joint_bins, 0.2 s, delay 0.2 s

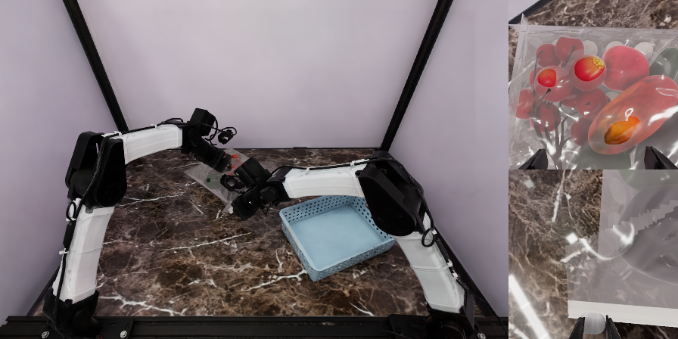R joints 58 131 98 -20 0 3, 338 70 54, 35 50 -79, 78 -62 -4, 16. L joints -26 128 110 -37 6 11, 507 136 108, 45 -34 -83, -61 -79 -1, 72. Camera -180 8 658, 77 1 -64, 0 -100 -1

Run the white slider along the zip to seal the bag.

118 129 130 126 122 119 30 128 128 128 129 128 128 194
